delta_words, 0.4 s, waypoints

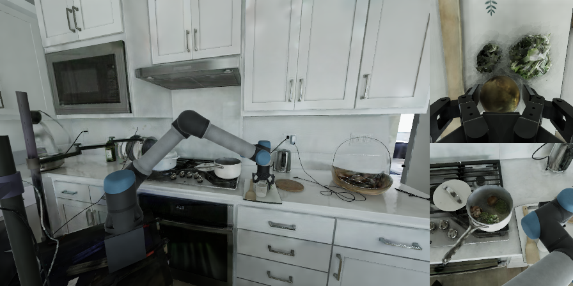R 303 438 876, 0 100 0, 97 0 -25, 60. Camera 465, 0 16 99, 100 1 0

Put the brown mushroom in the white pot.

R left 1 near 1 tipaway 0 close 18
